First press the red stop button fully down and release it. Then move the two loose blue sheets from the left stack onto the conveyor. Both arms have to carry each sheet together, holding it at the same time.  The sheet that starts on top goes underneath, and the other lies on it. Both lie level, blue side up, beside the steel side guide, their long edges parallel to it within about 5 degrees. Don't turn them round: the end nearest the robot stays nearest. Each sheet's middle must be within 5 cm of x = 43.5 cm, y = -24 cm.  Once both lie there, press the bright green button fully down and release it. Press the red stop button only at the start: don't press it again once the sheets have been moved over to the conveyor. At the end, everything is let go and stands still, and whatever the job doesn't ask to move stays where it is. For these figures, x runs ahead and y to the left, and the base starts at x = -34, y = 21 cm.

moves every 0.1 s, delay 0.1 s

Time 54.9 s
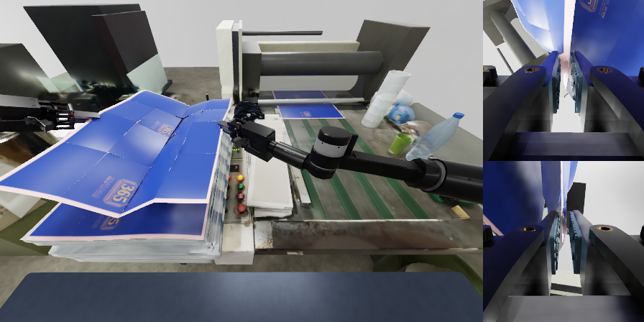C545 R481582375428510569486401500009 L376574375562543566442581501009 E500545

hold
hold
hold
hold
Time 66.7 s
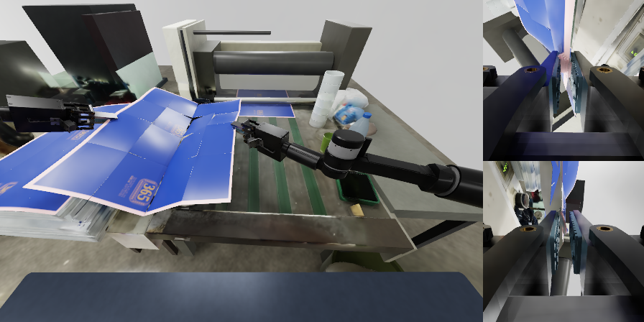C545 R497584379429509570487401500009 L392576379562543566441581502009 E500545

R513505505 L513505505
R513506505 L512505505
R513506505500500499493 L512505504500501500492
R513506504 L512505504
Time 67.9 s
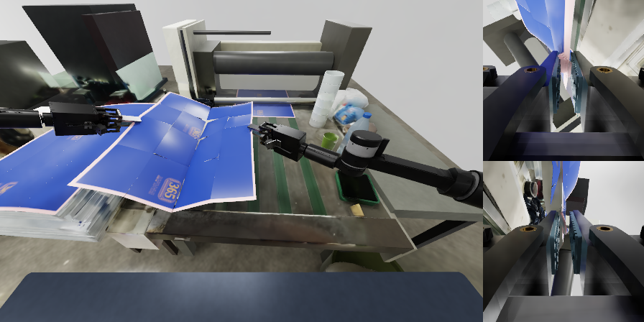C545 R512591384429512570484401500009 L407583385563542565443582503009 E500545

R512506504500501499493 L512506505500500499492
R513507504 L512506505500501498492
R513507505499500499493 L512506505
R513507505 L513507505
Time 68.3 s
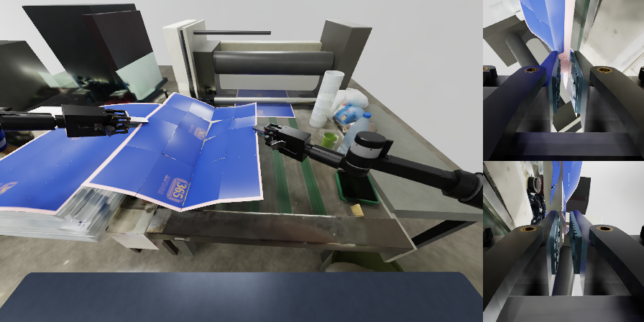C545 R517593386430513570482402500009 L412585387565541565445583503009 E500545

R513506505499500499493 L512507504
R512506504 L512507504499500499492
R512507504 L512507505
R512507504500501499493 L512507505500500499492
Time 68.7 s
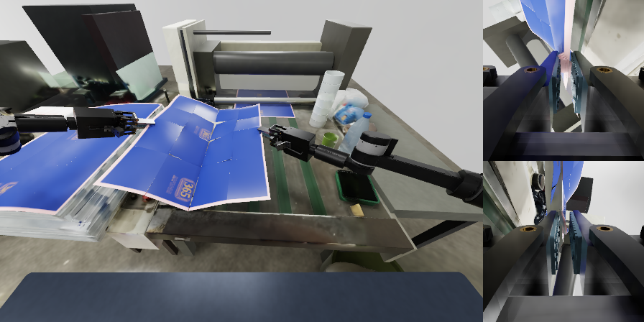C545 R522596388430514570481402500009 L417588389565540564445584503009 E500545

R513507504 L512507504
R512507504500500499493 L511507504500500498492
R512507505 L512507505
R512507505500500498493 L512507505
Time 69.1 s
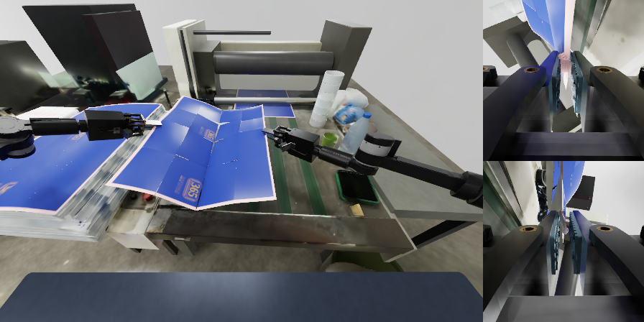C545 R527599389431515570480402501009 L421591391566539564447585503009 E500545

R512507504 L512507504
R512507504 L511507504500500499492
R513508504500500498493 L512507505
R513508504 L512507505500501498492
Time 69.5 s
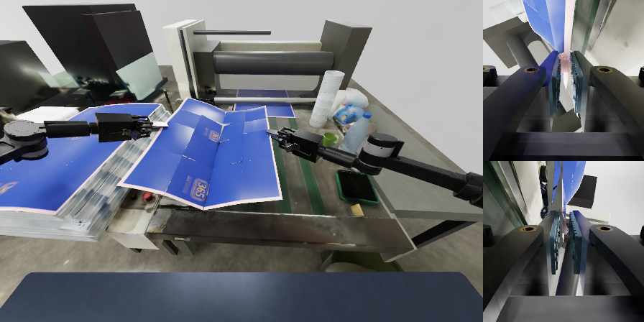C545 R532601391431516570478402500009 L426594393566538564448585503009 E500545

R512507504 L512507504
R512507505499501499493 L511508504
R512507505 L512507505
R512507504501500498493 L512507505500500499492
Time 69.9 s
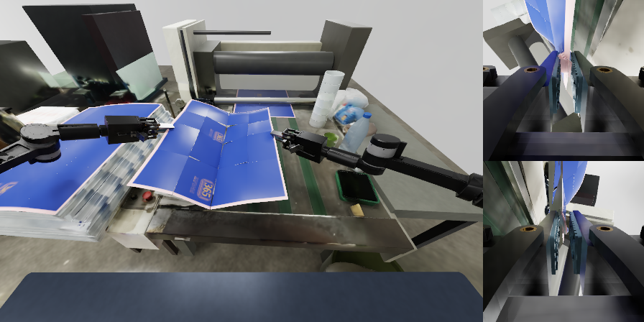C545 R537604393431517571477403501009 L431597395567537564449586503009 E500545

R512508504 L512507504
R512508504499500499493 L512507504
R512507504 L512507505
R512507505501500498493 L512507505
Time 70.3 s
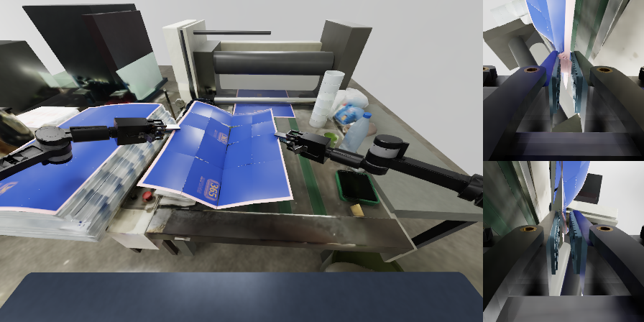C545 R542607395432519571475403502009 L436599397568537564450586503009 E500545

R511507504 L512507504
R511507504500501499493 L512507504
R512507504 L512507504
R512507504500500498492 L512507504
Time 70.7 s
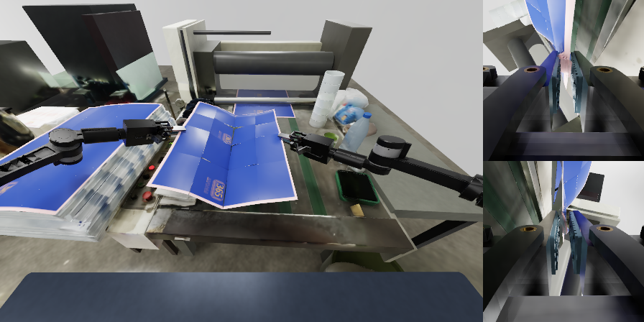C545 R546610396432519571474404501009 L441602399568537564450586503009 E500545

R511507504 L512507505
R511507504 L512507505
R512507504 L512508504
R512507504500500499493 L512508504
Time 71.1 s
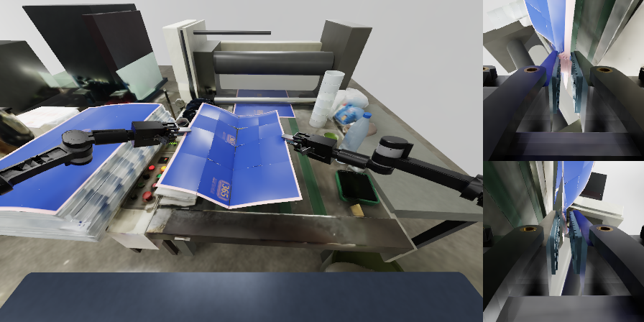C545 R551613398433520571472404501009 L445605401568537564450586503009 E500545

R511507504 L512507504
R511507504500501499493 L512506504
R512507504 L512507504
R511507504500500499493 L512507505500501500492
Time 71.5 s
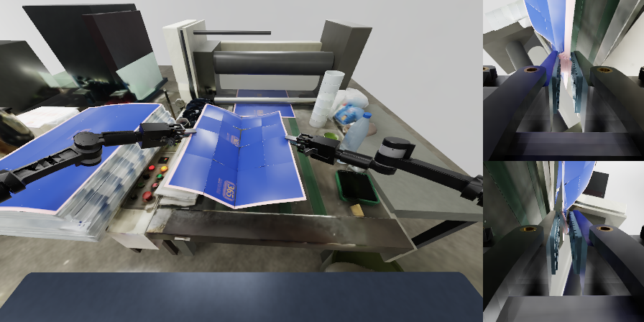C545 R556616400433521571471404501009 L450608403568537564450586503009 E500545

R512508504 L512507505
R511508504500500498493 L512507504
R511507504 L512507504
R511506504500500498493 L513507504
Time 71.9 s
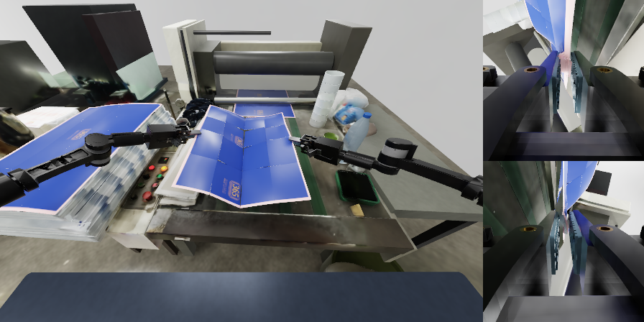C545 R561619402434522571469405501009 L455611405568537563450587504009 E500545

R511507504 L513507504
R510507504500500498493 L512507504500500501492
R511507504 L512507504
R511507504500500498493 L513507504500501502492
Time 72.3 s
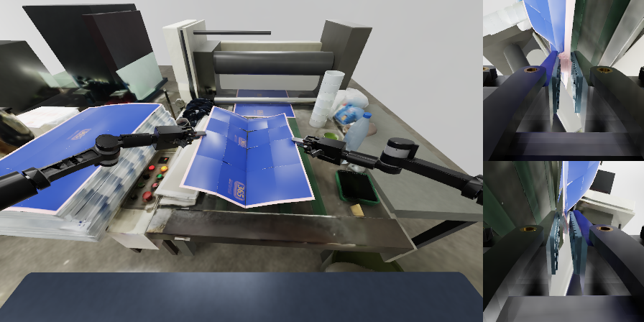C545 R565621403434524572467406502009 L460614407568537564449586504009 E500545

R510507504500500498493 L512507504
R510506503500500497493 L513506504500500502492
R510506503 L513506504
R510507504500500498493 L513506504500501502492
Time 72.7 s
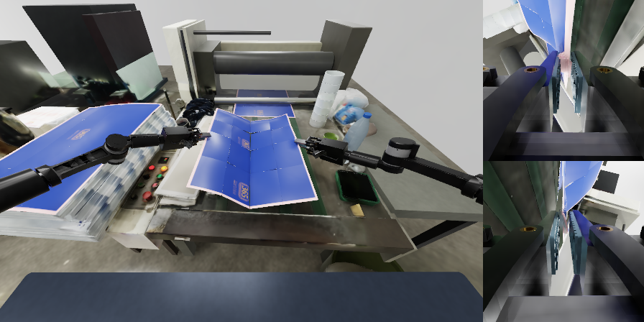C545 R570624405435526571464407502009 L465617408567539563447585503009 E500545

R510507504500501497493 L512507504500500502492
R509507504 L512507503500500503492
R510506504500500498493 L512506504
R510506504499500498493 L513506504501501503492
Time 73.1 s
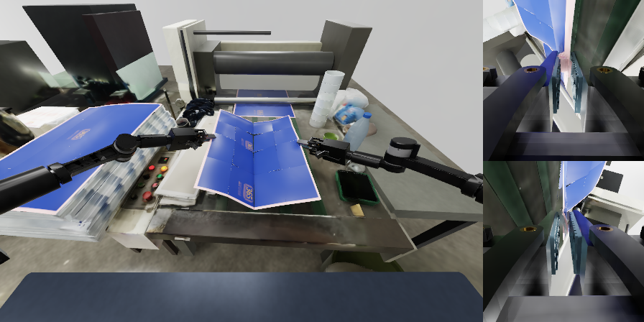C545 R574627406436528572461408502009 L470620410566542563444583503009 E500545

R510506504500500497493 L513506504
R510507504 L513506504500500503492
R510506504500500498493 L513506504
R509506503499500497493 L513506504501501503492
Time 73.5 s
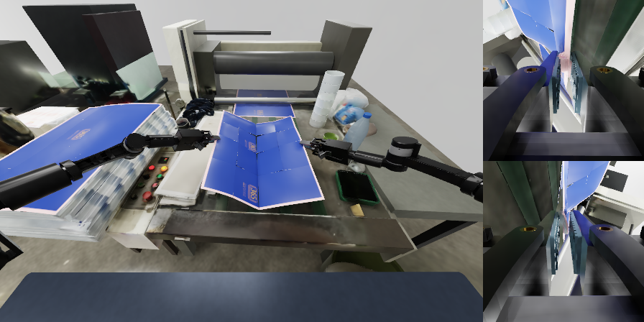C545 R578629408437531572458409502009 L475624412564544563441581503009 E500545

R509506503 L512506504501501503492
R509506504501500498493 L512506503500500503492
R510506504500501498493 L513506503500500503492
R510507504 L514506504501501503492
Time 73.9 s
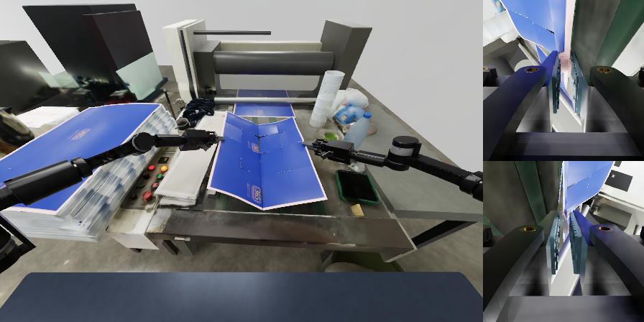C545 R582632410439533572455411503009 L479626413562547563438579503009 E500545

R509506504500500498493 L513506504
R509507504 L513507503500500502492
R509508503500500498493 L512508503500500503492
R510508503 L512508503501501503492
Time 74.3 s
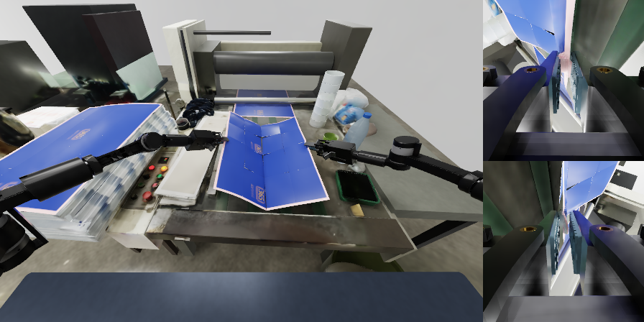C545 R586635411440535572453412503009 L484629415561548563436576504009 E500545

R509507503500500498493 L512507503500500502492
R509509503 L512509502500500502492
R509511503 L510510502
R508511502500500499493 L509510502500500502492
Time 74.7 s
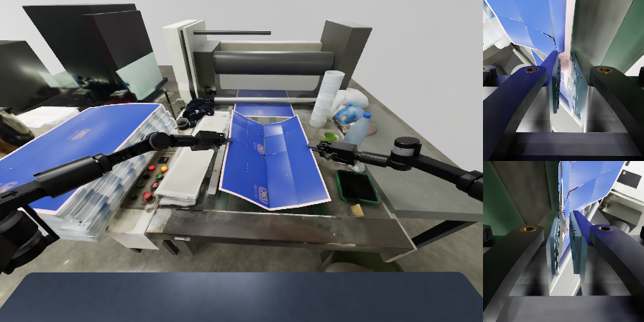C545 R591638413441536572451413504009 L488631417559550563433574505009 E500545

R508511502 L509511502
R507509501 L507510501
R504508500 L504508500
R503508500 L502508500500500501492
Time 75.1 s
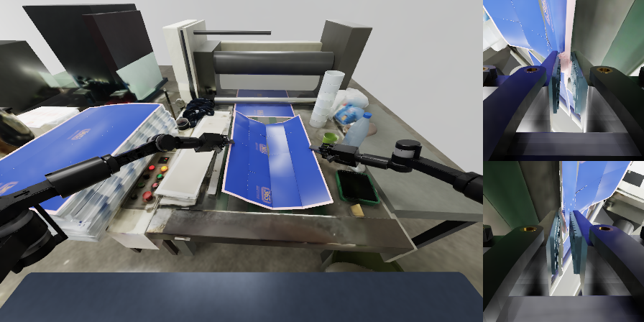C545 R595642414442537573450414503009 L491635418558551564431573505009 E500545

R504508500 L502508500
R504508500 L502508499
R503508500 L502508500
R503508499 L502508500
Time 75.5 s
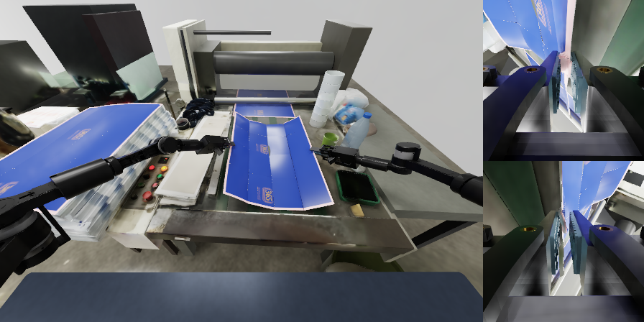C545 R597645414442537573450414503009 L491639418558551564430572505009 E500545

R504508499 L502507500
R502505500499499500523 L502504500500500500522
R500502500500499499523 L501501500500500500522
R499500499500500499520 L501500500500500500520
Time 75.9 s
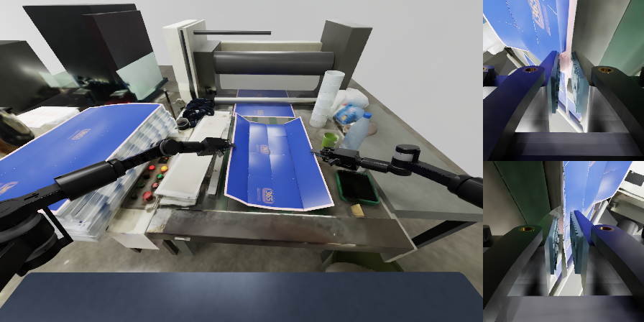C545 R598648414441537572450413504017 L492641418558551563431572505017 E500545

R500500500500500500506 L500500500500500500506
hold
hold
hold
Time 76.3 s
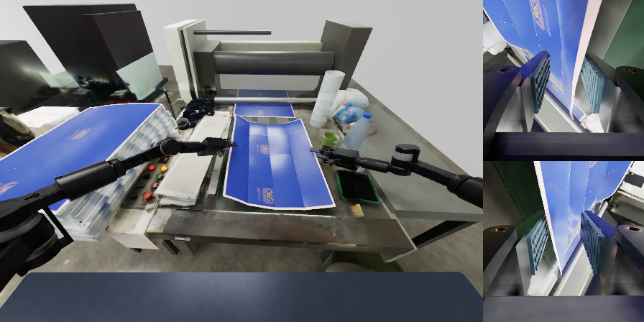C545 R598648414441537572450414504029 L492641418558551563431572505029 E500545

R505497498500500500508 L496496499500500500508
R509494498500500500508 L492493499500500500508
R511494498500500500506 L490492500500500500507
R509494498 L491492500
